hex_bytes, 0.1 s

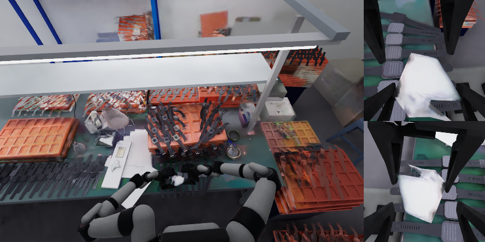R -6 1061 413, -76 65 -10, -13 -1 99, 74. L -52 1082 402, 82 57 -3, -3 -1 -100, 74. Camera 1179, -1 78 63, 100 1 0

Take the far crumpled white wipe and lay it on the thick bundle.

7DB8047BB8008008002C97CE8047C280080080035E
